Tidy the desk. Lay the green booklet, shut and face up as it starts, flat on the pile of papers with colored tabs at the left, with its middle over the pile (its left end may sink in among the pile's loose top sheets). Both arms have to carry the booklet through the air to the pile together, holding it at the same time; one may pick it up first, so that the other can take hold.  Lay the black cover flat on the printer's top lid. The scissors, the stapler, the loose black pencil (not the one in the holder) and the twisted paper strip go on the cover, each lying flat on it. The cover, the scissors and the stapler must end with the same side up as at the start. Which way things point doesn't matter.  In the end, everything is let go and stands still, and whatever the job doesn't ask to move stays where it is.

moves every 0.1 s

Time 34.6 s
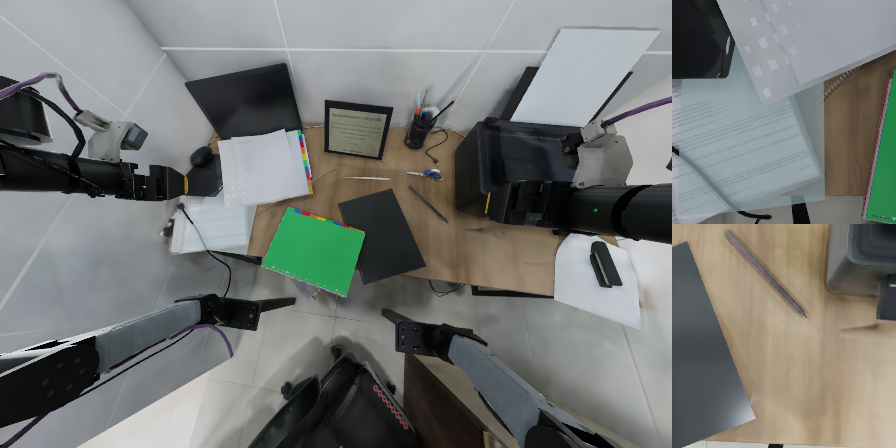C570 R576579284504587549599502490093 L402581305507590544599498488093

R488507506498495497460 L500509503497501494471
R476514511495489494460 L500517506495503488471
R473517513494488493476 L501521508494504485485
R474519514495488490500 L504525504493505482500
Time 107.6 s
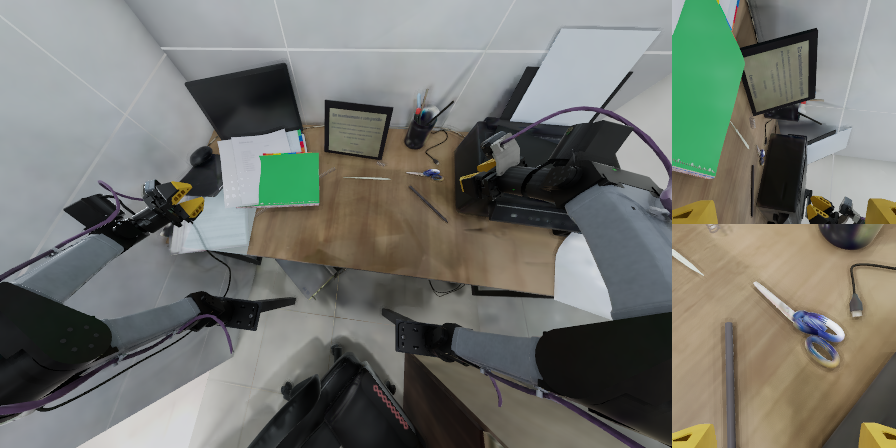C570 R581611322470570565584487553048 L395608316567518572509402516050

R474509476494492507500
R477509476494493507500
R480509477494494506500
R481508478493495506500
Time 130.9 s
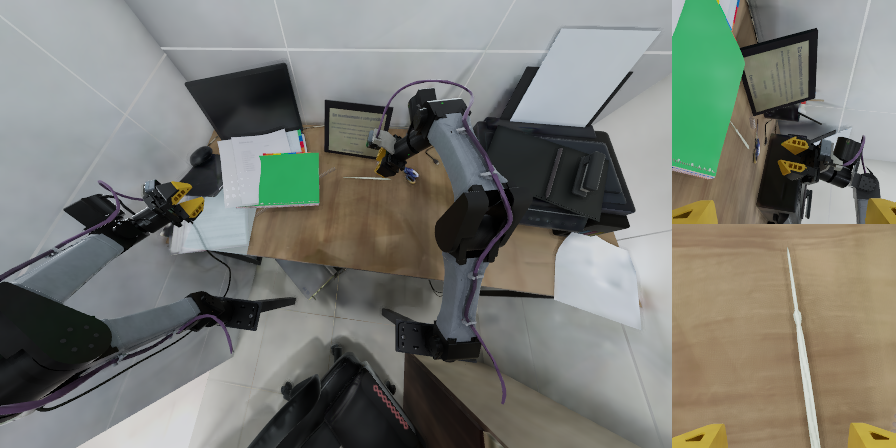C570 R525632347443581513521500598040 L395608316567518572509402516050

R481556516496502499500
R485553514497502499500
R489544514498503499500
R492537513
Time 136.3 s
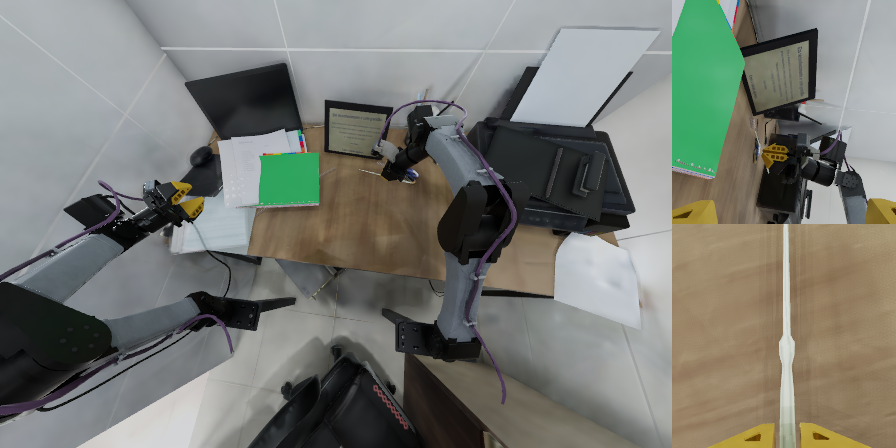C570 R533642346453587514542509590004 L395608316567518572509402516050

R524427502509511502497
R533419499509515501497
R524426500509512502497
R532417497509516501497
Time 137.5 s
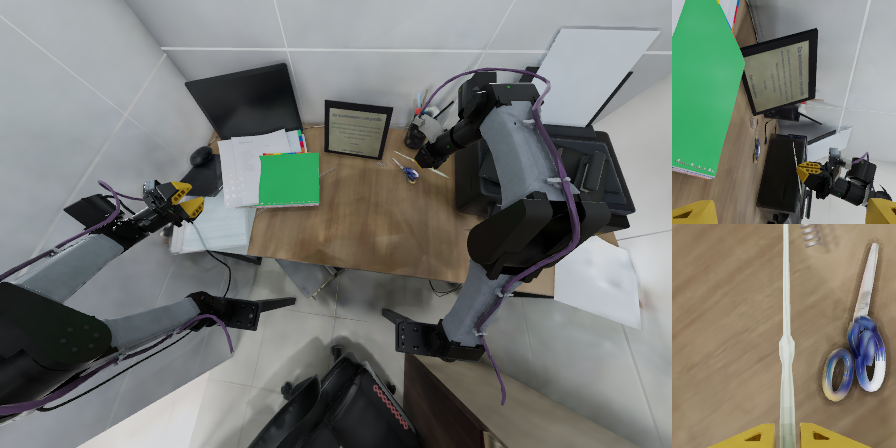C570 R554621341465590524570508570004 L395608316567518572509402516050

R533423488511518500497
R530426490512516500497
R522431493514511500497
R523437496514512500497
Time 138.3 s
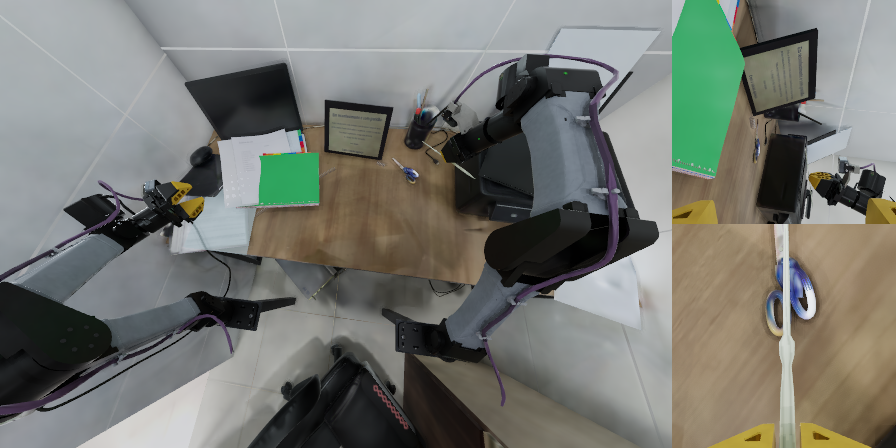C570 R571613339477592532588507546004 L395608316567518572509402516050

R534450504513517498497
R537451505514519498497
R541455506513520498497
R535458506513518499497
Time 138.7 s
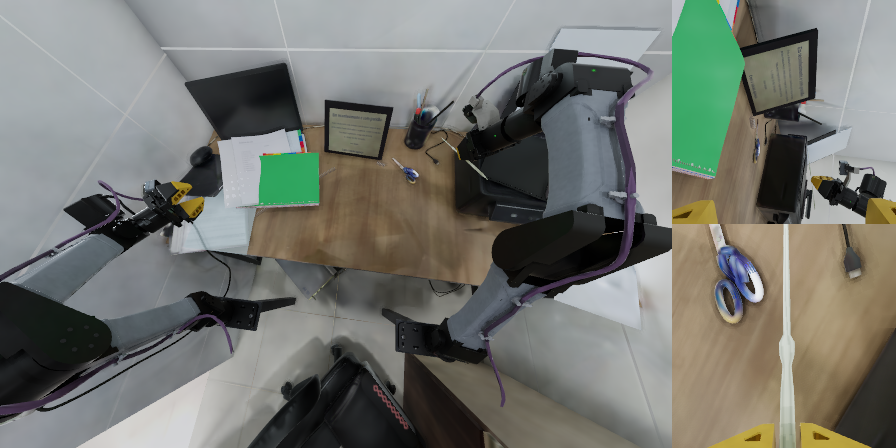C570 R582611338485592535596504529004 L395608316567518572509402516050

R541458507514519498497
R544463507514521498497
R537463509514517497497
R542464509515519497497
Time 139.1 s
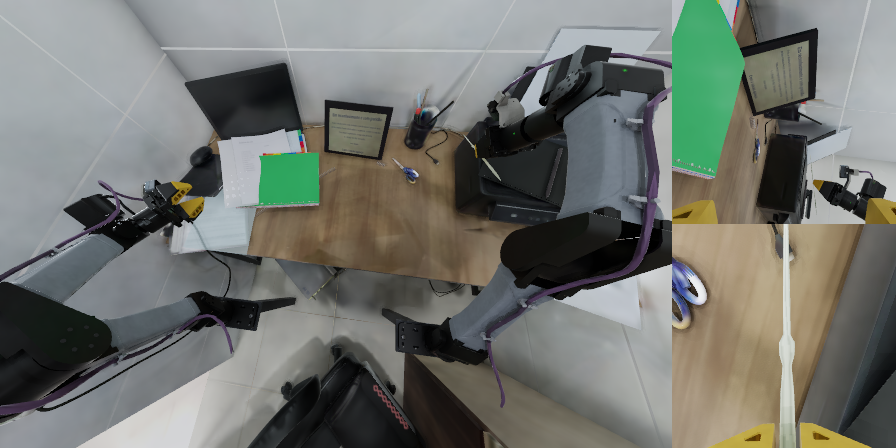C570 R592610338493592538599503511004 L395608316567518572509402516050

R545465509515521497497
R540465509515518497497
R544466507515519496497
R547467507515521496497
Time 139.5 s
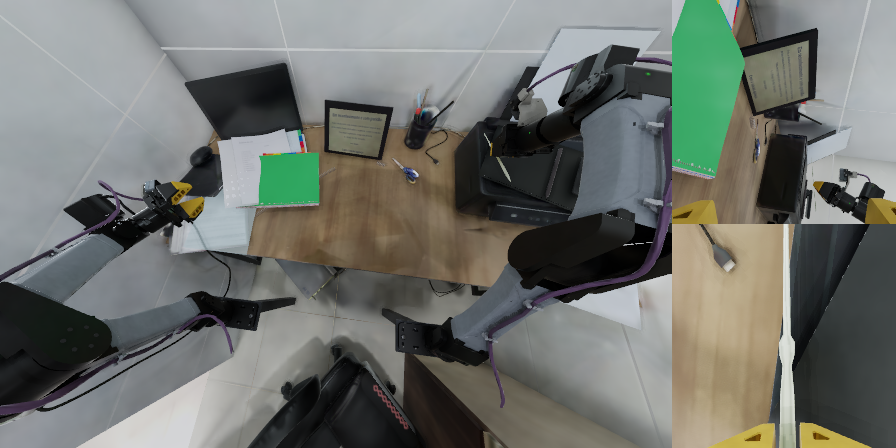C570 R603609337502591541600501493004 L395608316567518572509402516050

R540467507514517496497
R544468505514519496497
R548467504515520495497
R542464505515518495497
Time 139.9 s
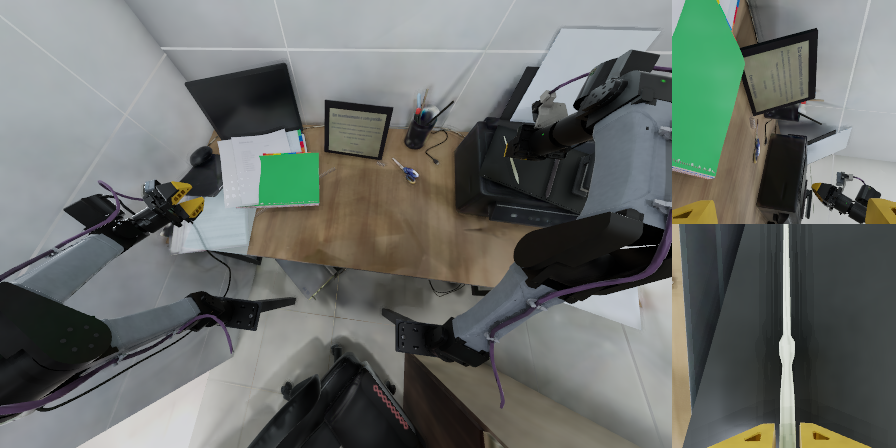C570 R613611336510591540597501475004 L395608316567518572509402516050

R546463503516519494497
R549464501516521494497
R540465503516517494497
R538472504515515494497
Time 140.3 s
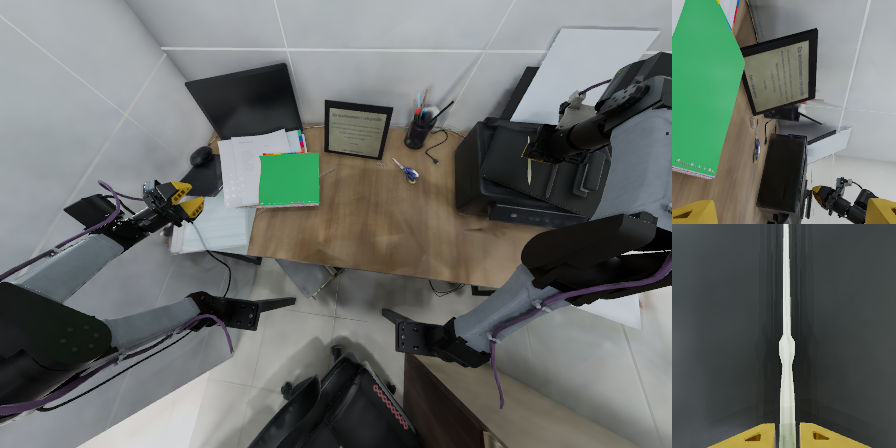C570 R624611334520589541591500458004 L395608316567518572509402516050

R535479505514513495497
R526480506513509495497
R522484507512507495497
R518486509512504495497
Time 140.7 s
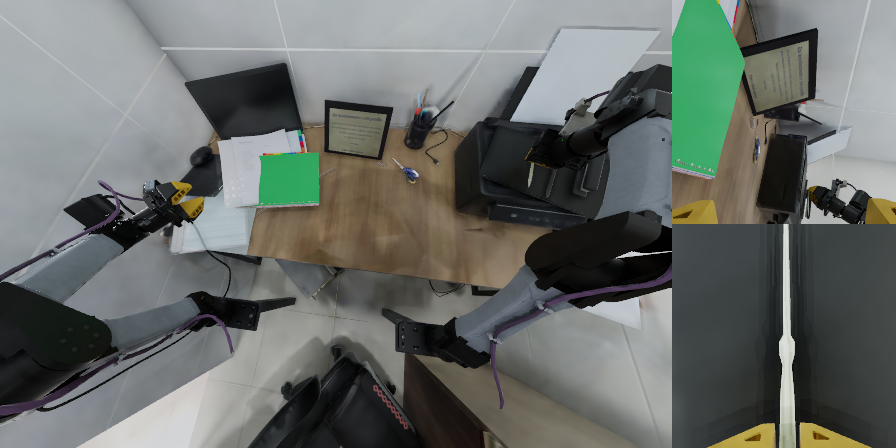C570 R629615333523589540587500450004 L395608316567518572509402516050

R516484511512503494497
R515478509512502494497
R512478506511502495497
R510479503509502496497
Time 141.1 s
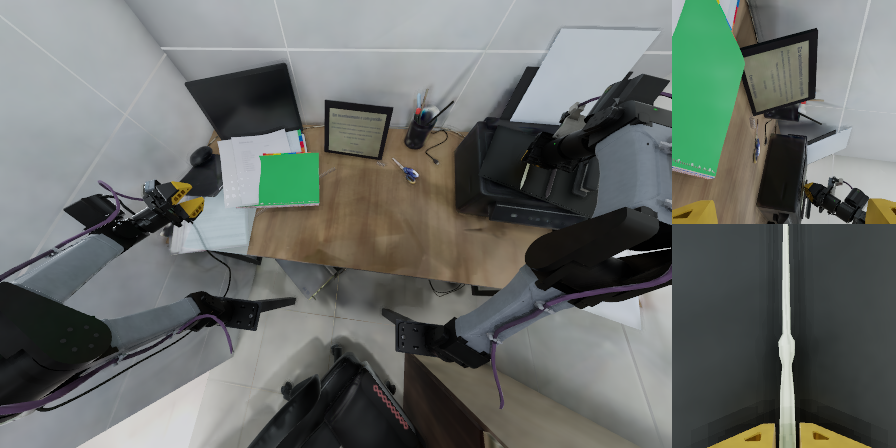C570 R631619336525587543586500449004 L395608316567518572509402516050

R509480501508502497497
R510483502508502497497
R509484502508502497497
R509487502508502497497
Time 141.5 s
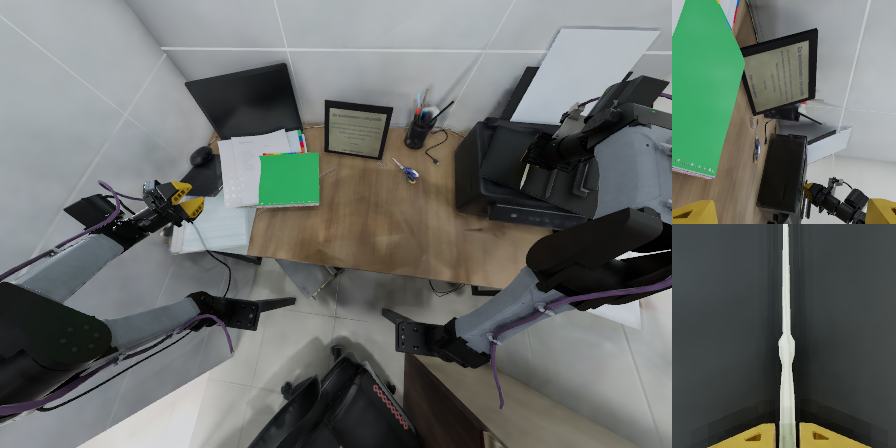C570 R631619336526586544586500449004 L395608316567518572509402516050

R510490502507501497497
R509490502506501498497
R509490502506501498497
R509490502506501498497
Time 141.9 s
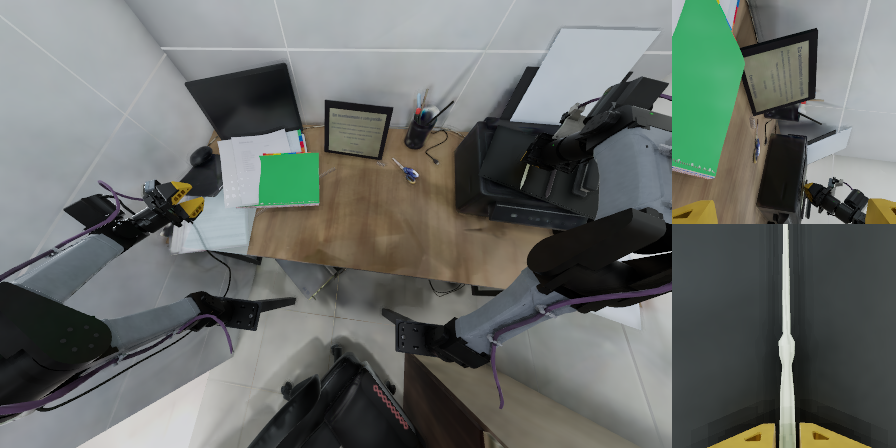C570 R631619336527585545586500449004 L395608316567518572509402516050

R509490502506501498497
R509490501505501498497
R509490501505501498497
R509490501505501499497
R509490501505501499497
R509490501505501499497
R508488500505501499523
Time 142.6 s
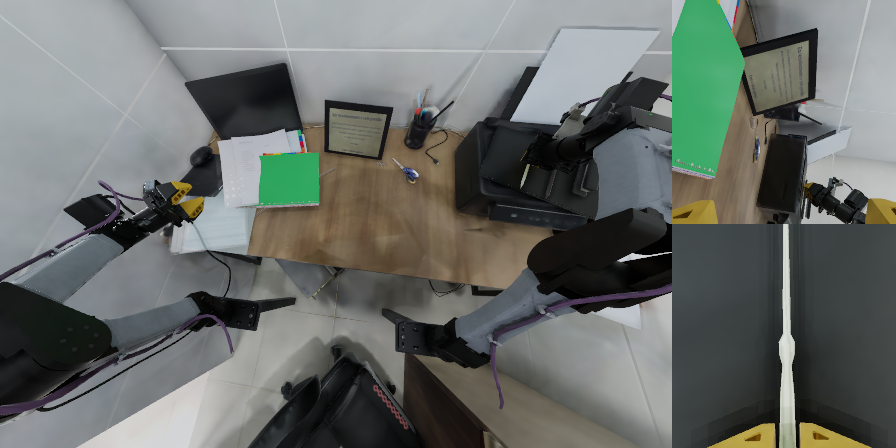C570 R631619336527585546586500449007 L395608316567518572509402516050

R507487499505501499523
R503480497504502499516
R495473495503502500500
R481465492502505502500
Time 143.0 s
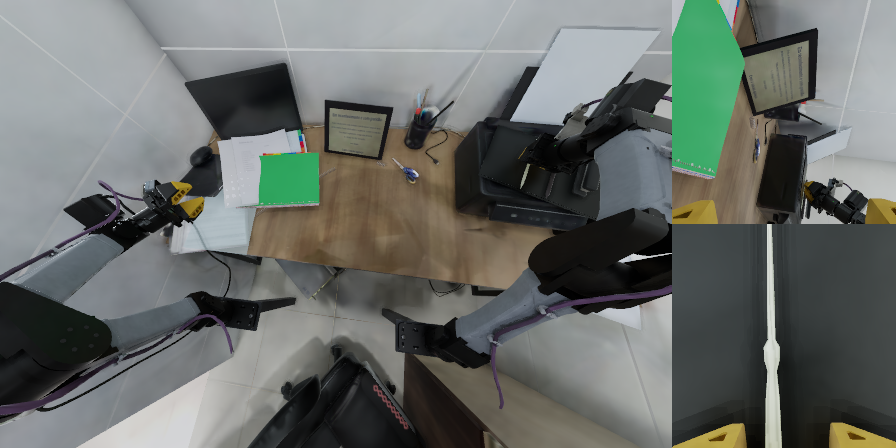C570 R632619336528584546585500448026 L395608316567518572509402516050

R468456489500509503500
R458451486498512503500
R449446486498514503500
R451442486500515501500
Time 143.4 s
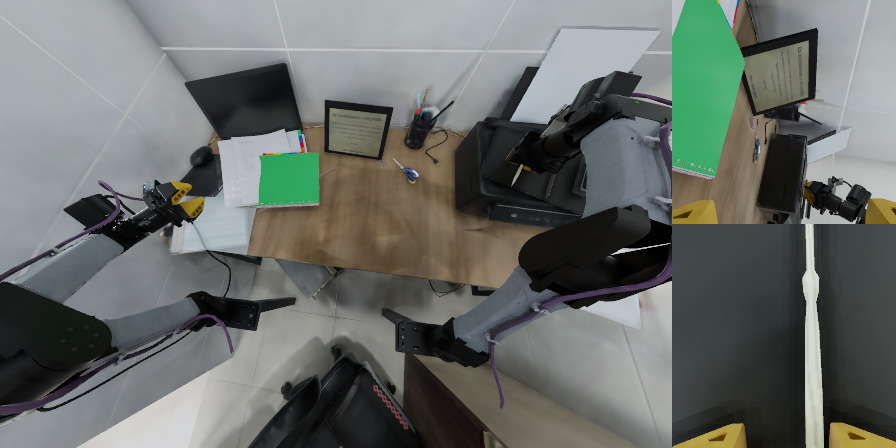C570 R622619334527590535580500440026 L395608316567518572509402516050

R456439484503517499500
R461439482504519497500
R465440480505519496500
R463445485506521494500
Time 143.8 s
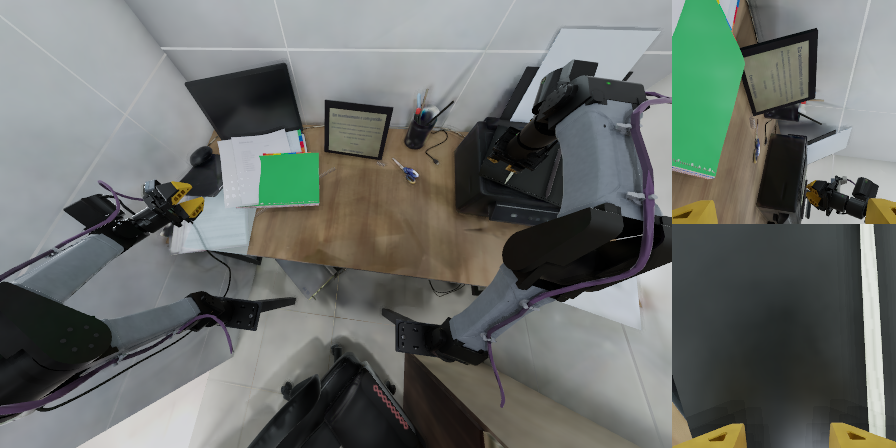C570 R606615332530593522569495428026 L395608316567518572509402516050

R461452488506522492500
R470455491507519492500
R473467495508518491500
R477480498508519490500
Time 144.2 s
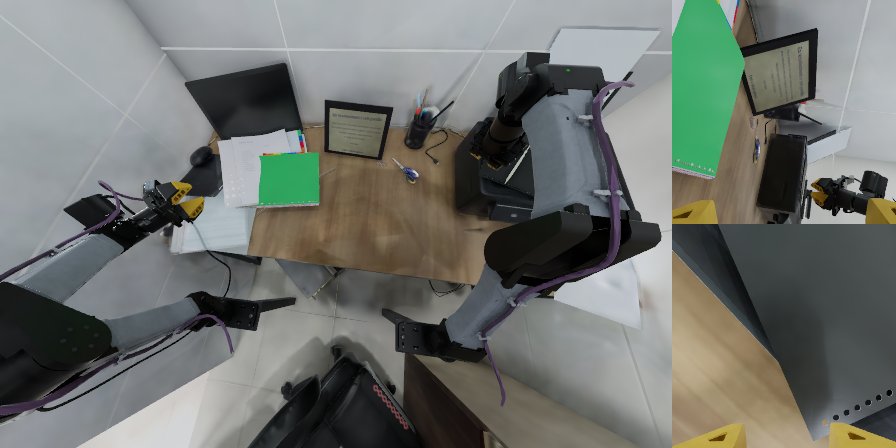C570 R593611332539590518558491419026 L395608316567518572509402516050

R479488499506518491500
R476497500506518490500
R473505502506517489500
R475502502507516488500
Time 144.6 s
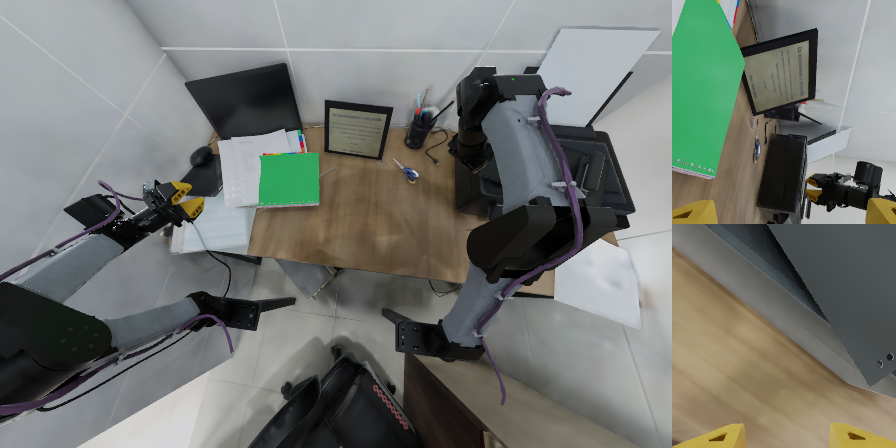C570 R584616334549586513544488411026 L395608316567518572509402516050

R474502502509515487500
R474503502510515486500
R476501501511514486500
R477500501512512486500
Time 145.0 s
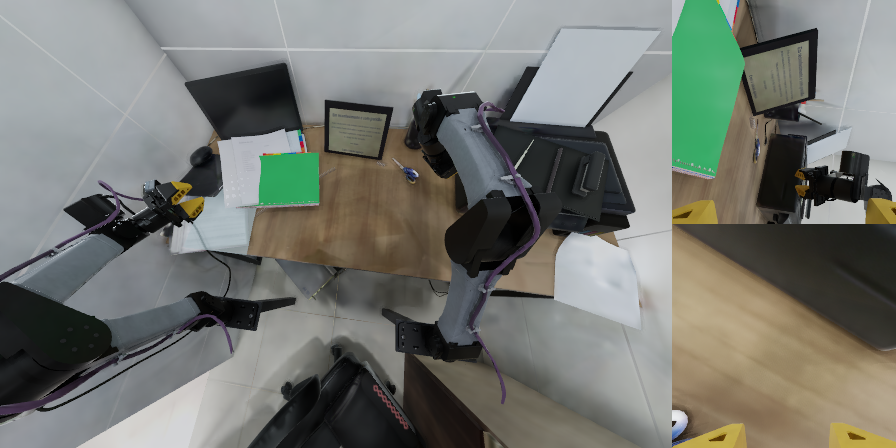C570 R573624335560580510533487406026 L395608316567518572509402516050

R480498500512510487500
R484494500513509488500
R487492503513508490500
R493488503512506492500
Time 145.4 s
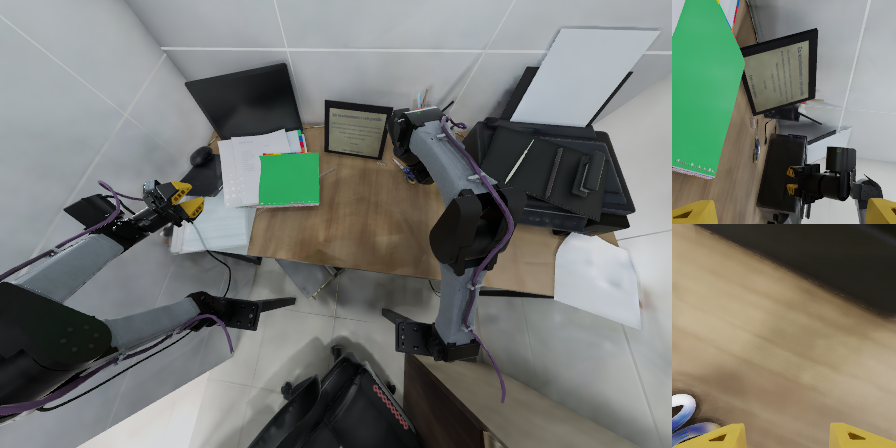C570 R565629335568573511526490404026 L395608316567518572509402516050

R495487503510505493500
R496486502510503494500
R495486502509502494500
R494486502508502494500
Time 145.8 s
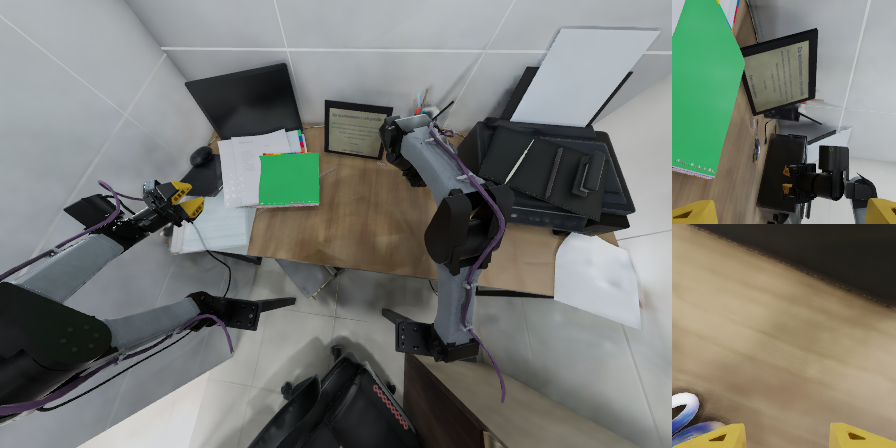C570 R564631335571570511522493403026 L395608316567518572509402516050

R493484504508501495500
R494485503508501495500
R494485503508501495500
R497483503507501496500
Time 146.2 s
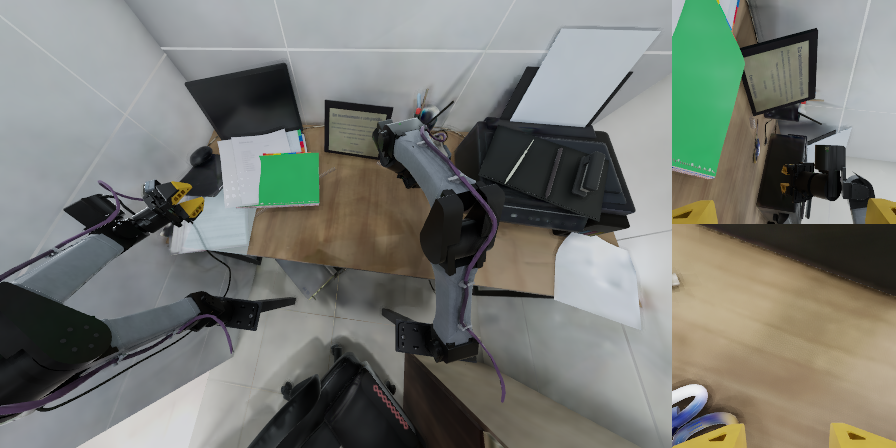C570 R561632335573567513521496402026 L395608316567518572509402516050

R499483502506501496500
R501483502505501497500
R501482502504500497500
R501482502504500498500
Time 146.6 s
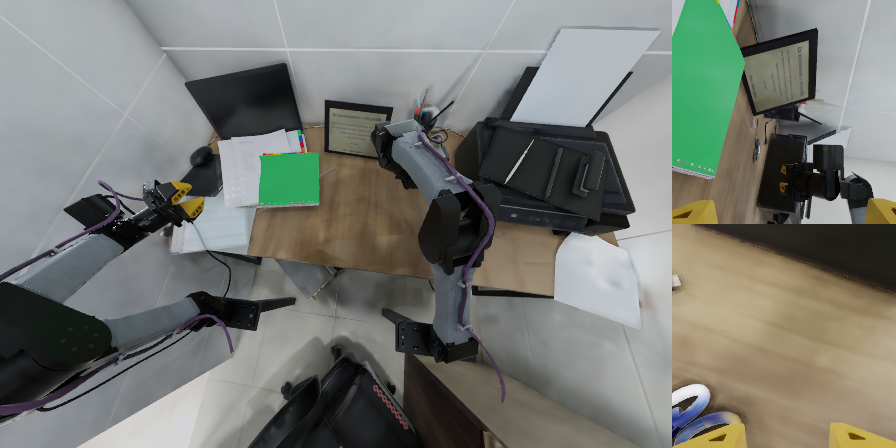C570 R561633335574566513520497402026 L395608316567518572509402516050

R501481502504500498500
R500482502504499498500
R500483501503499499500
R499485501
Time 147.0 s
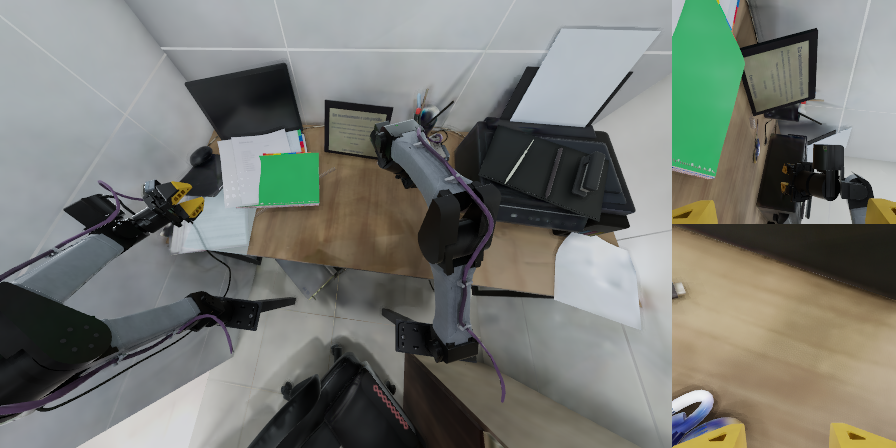C570 R561632336575564514520498402026 L395608316567518572509402516050

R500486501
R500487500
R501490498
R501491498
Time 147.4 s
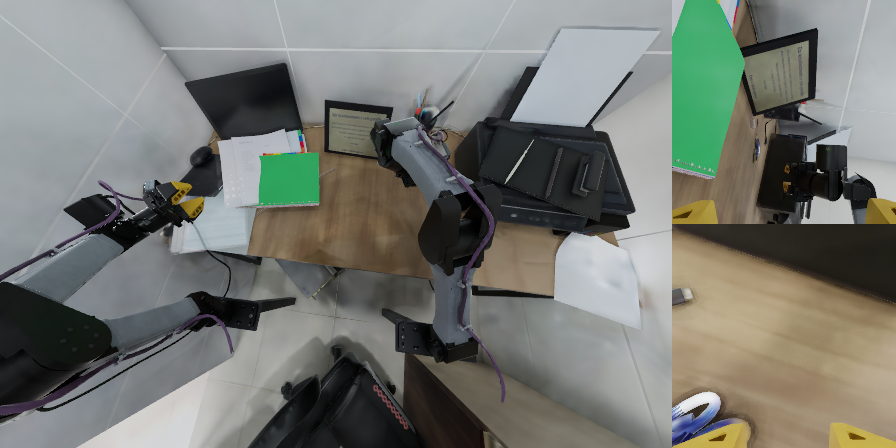C570 R561630336575564515520499402026 L395608316567518572509402516050

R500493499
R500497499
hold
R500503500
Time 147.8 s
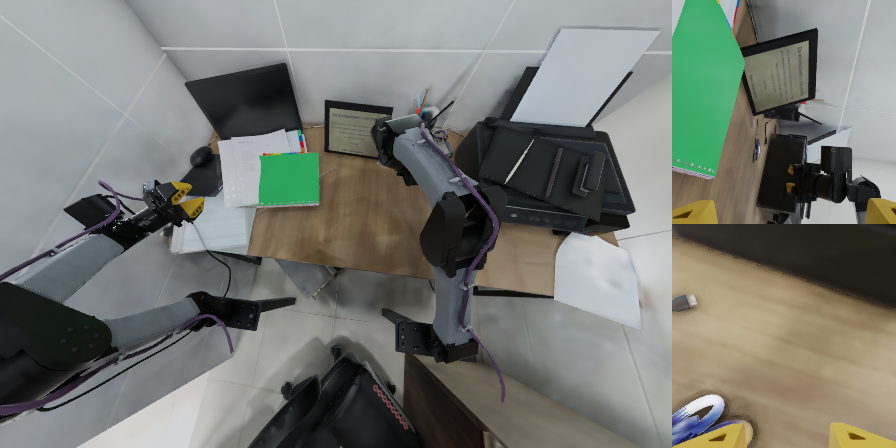C570 R561628336575564516520500402026 L395608316567518572509402516050

R500503500
R500503500
R500503500
R500503500
R500502500
R500502500
R500502500
R500502500
R502502500494496503540
R503502500488492507540
R504502500484488510532
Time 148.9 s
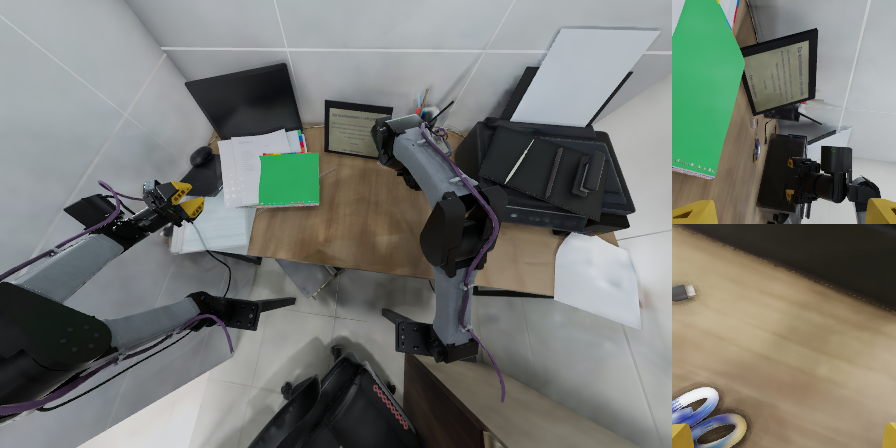C570 R561628336573566516526494404068 L395608316567518572509402516050

R503500500483486513513
R505498500483485515507
R503495501484484516500
R500493502485482517500
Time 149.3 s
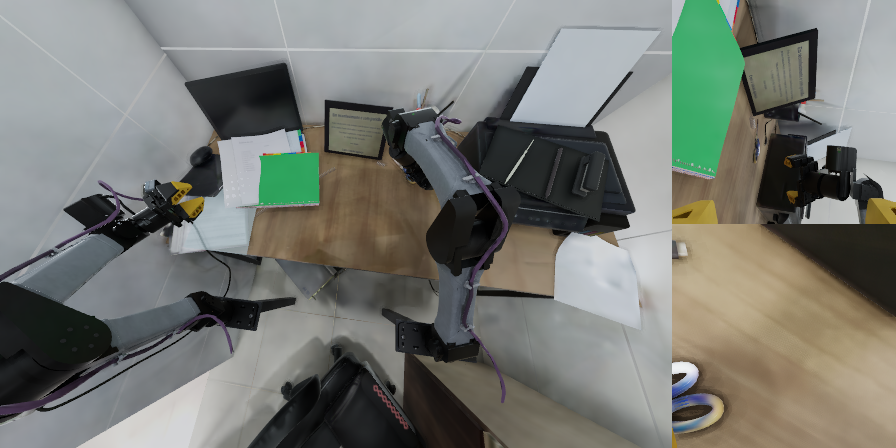C570 R563629335565575512538482409078 L395608316567518572509402516050

R498493502486480517500
R497494502487479517500
R497494503488478517500
R497493504490477517500
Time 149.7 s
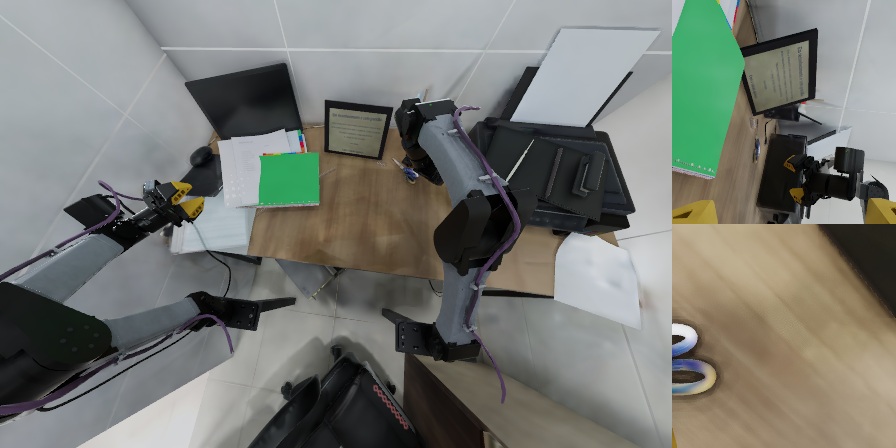C570 R564628336551585511559474424078 L395608316567518572509402516050

R496493505491477517500
R495492506493476517500
R494492508495475517500
R494493508496475516500
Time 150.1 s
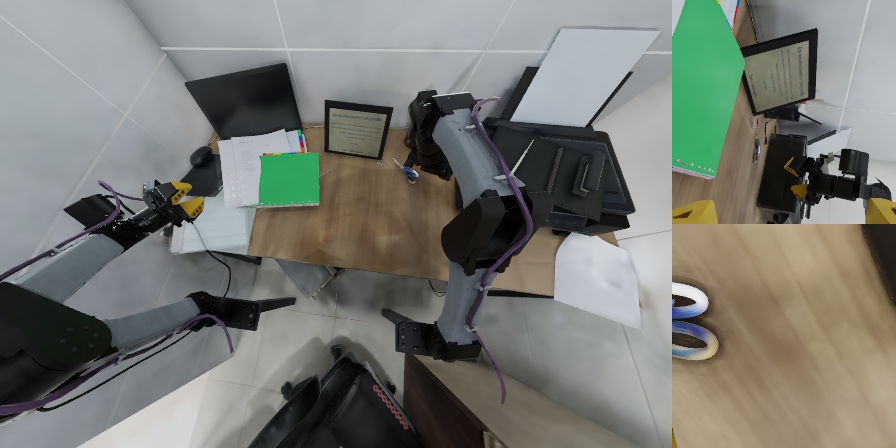C570 R564628336538592511577475442078 L395608316567518572509402516050

R493492510498474516500
R493490512501474516500
R492489514503474516500
R492488516505473516500
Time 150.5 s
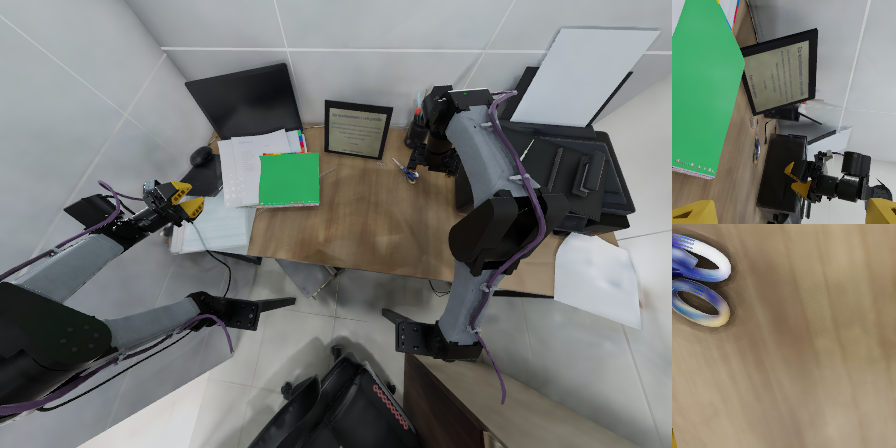C570 R565627335524596511591481464078 L395608316567518572509402516050

R492490517506473516500
R492492517507472515500
R492492517509472515500
R492492517510472514500
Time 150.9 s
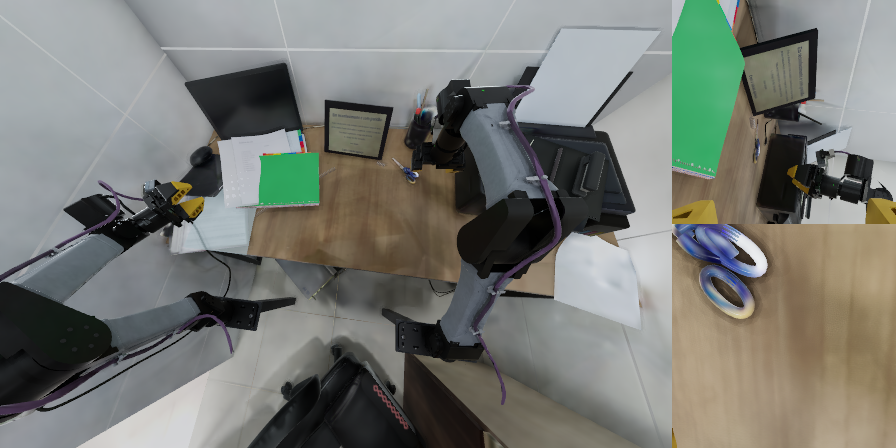C570 R565627337513598515598490484078 L395608316567518572509402516050

R492491518511472514500
R492491519513472513500
R492492519513472513500
R492491518514472512500
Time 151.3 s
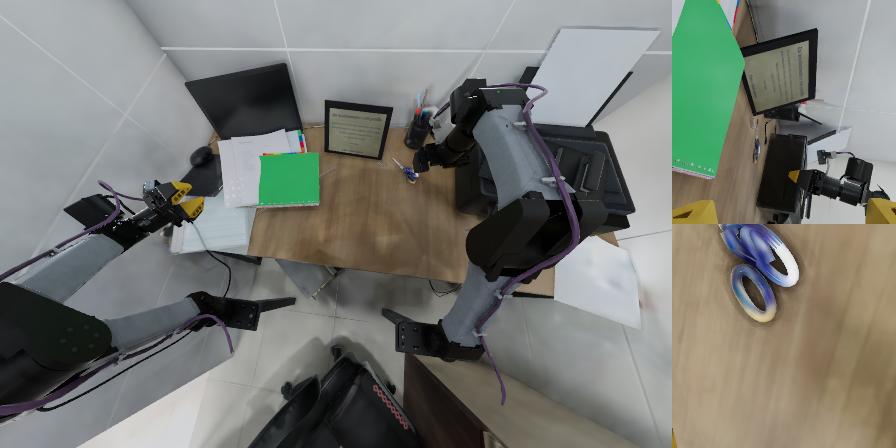C570 R566626338498598520599499512078 L395608316567518572509402516050

R492489520516472512500
R492489518517472511500
R492488519519472511500
R492487519520473510500
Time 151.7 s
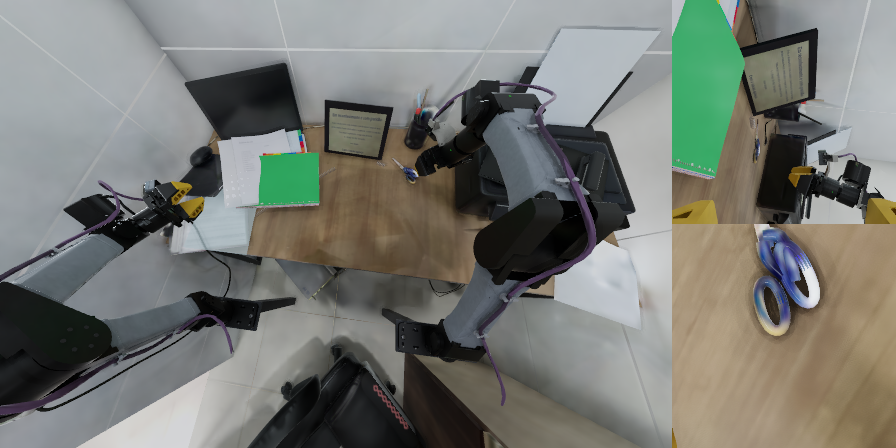C570 R567627339486596525593504536078 L395608316567518572509402516050

R493486520521474510500
R493485519520477509500
R493485518519479509500
R492485516516485508500
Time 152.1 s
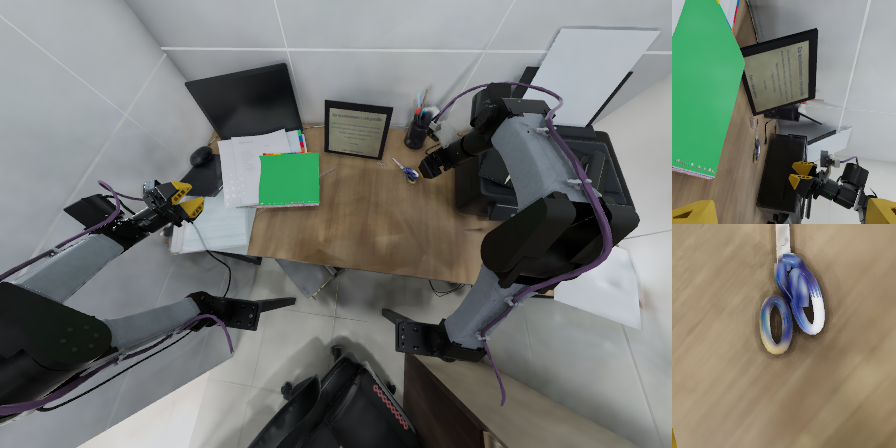C570 R567627341478593530585503553078 L395608316567518572509402516050

R492485514513490507500
R492486513511494507500
R493486512510496507500
R494487511509497507500
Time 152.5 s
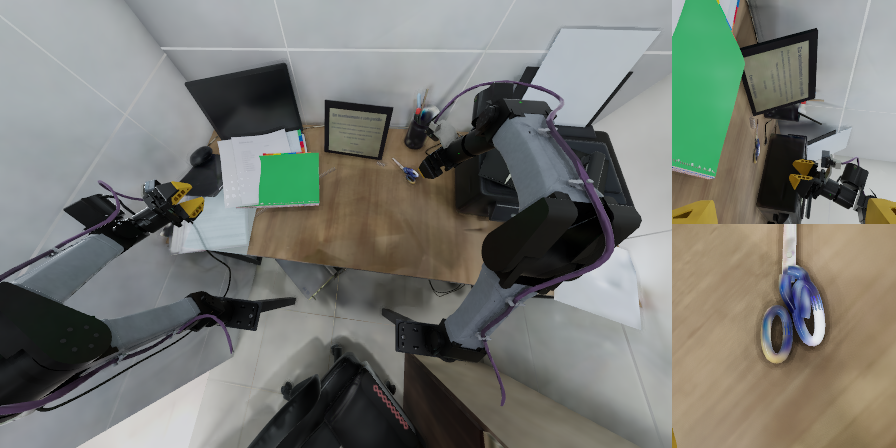C570 R567626342474591532581502559078 L395608316567518572509402516050

R494487511509498507500
R495488510508499506500
R496491508506499504500
R496496505503499503500
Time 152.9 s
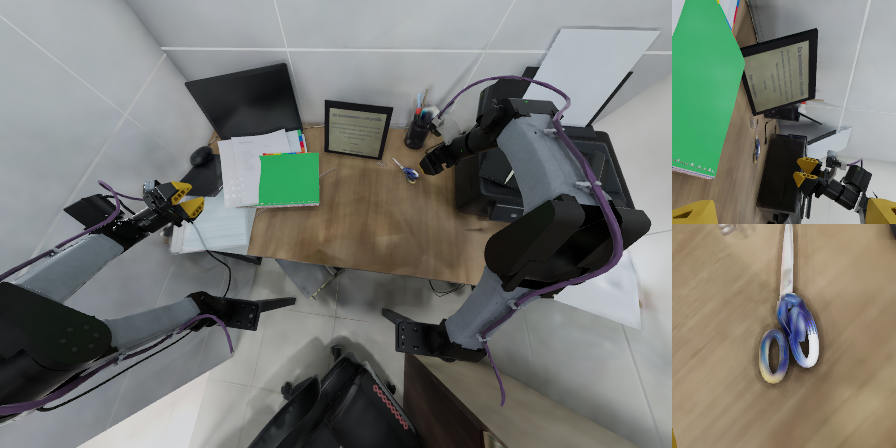C570 R566623345470587538580501560078 L395608316567518572509402516050

R497500502
R499501500
R500502499
R500502499
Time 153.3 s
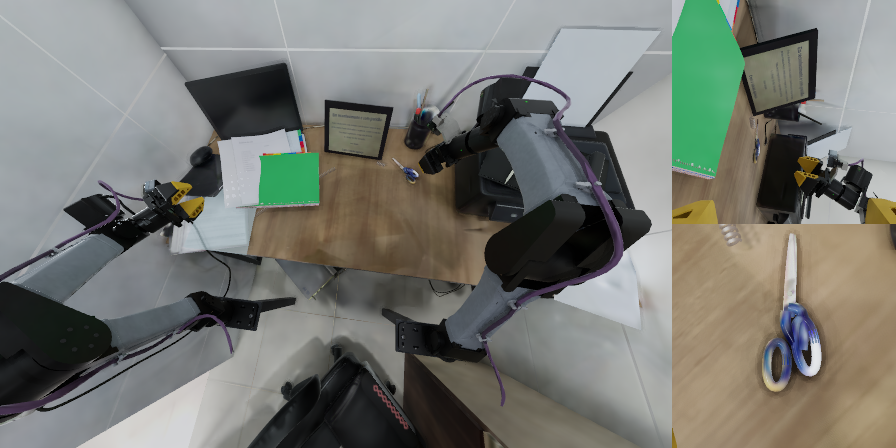C570 R565623345468587539580502560078 L395608316567518572509402516050

R501502499
R501502499
R501502499
R501502499
R501502499
R501502499
R501502500
R501502500
R500502500
R501502500
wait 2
R498516504
R496530508499502500500
R494541512
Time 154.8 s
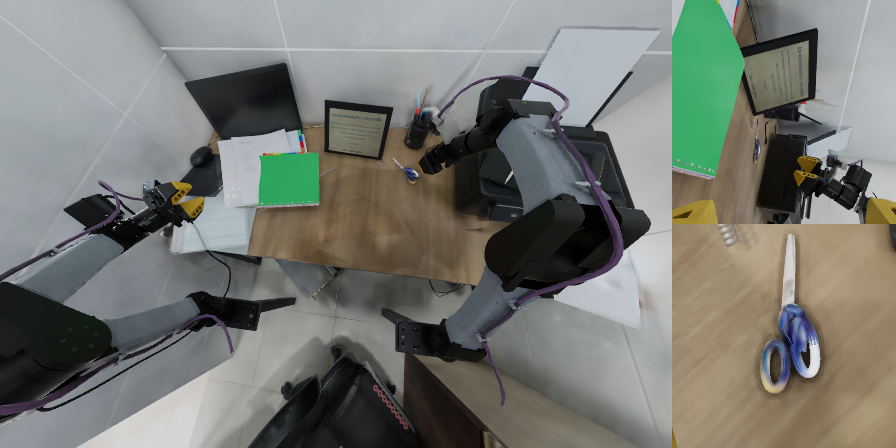C570 R565624345469586539580502560078 L395608316567518572509402516050

R492553514499503500500
R493559516499504500500
R491557516499504499500
R490550515500504499500
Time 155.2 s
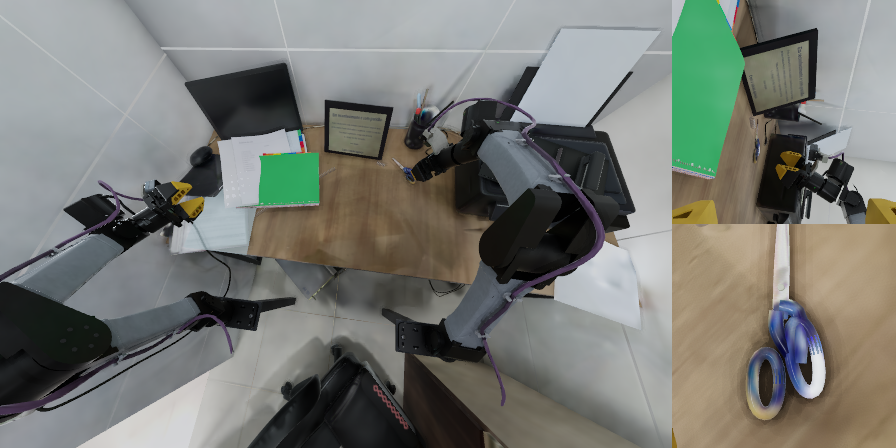C570 R564638348469587538581503558078 L395608316567518572509402516050

R491543513501503499500
R493537511501503499500
R494534509501503499500
R495529506
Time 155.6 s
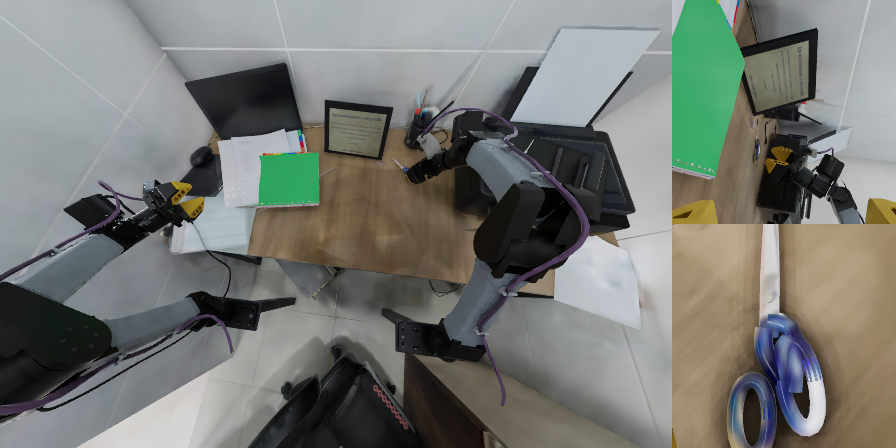C570 R564645351470586540582502557078 L395608316567518572509402516050

R494528503
R494527503
R494527502
R494529500
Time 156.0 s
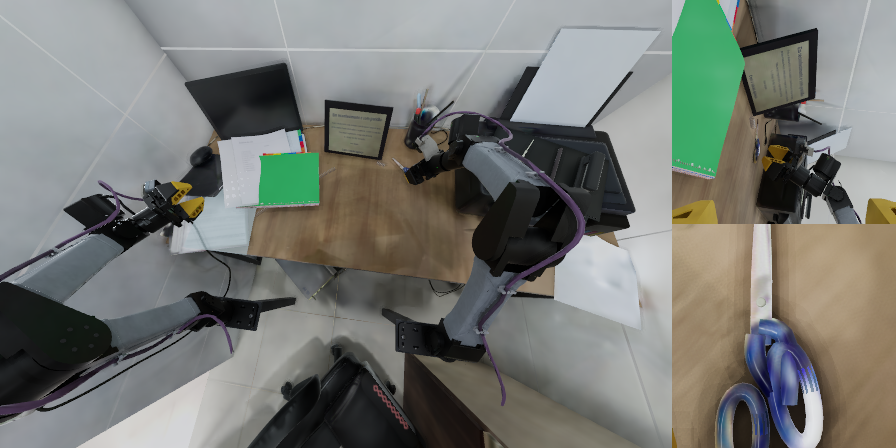C570 R564648352470586542582501557078 L395608316567518572509402516050

R494528499
R494527499
R494527499
R494524499
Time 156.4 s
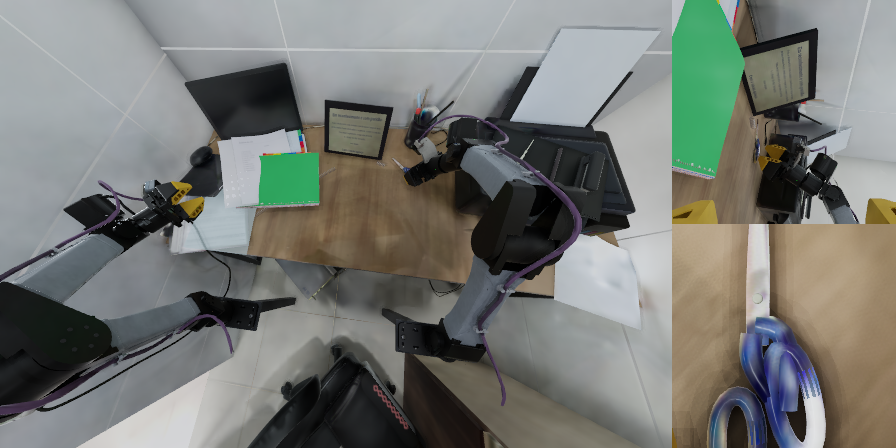C570 R564650352470586542582501557078 L395608316567518572509402516050

R494523498
R494521499
R494520498
R494520498
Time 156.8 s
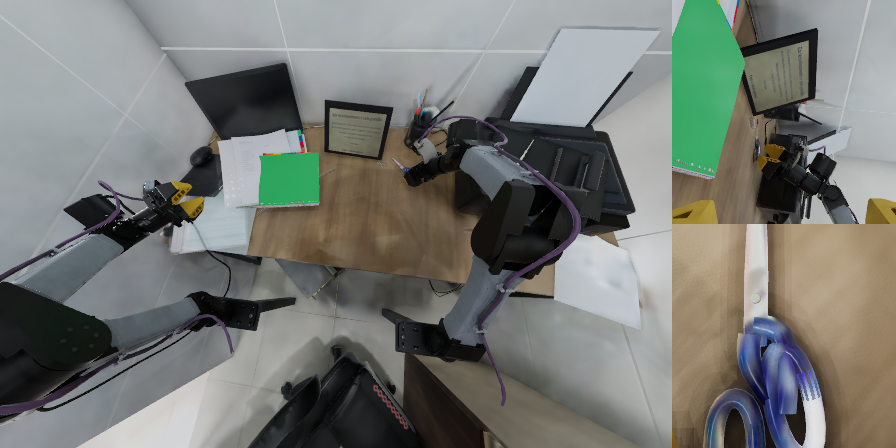C570 R563651352470586542582501557078 L395608316567518572509402516050

R494520498497501500500
R495518498
R497511498
R500503499
